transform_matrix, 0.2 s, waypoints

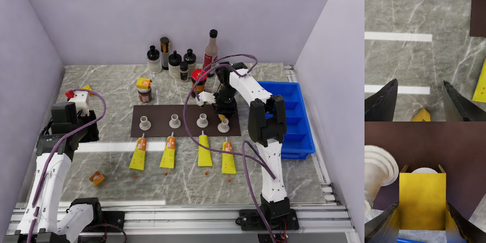R 434 -192 41, -7 18 -98, 98 18 -4, 42. L 265 318 189, 73 3 -69, 4 -100 1, 48. Camera -181 1 957, 53 -1 -85, -1 -100 0
right matrix: -0.171 0.983 -0.071 0.434 0.966 0.181 0.184 -0.192 0.194 -0.038 -0.980 0.041; gripper: 0.042
left matrix: 0.686 0.042 0.726 0.265 0.034 -0.999 0.025 0.318 0.727 0.007 -0.687 0.189; gripper: 0.048

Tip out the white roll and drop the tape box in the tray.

right matrix: -0.183 0.983 -0.027 0.441 0.970 0.185 0.157 -0.203 0.159 0.002 -0.987 0.053; gripper: 0.000
left matrix: 0.687 0.042 0.726 0.265 0.034 -0.999 0.025 0.318 0.726 0.008 -0.688 0.189
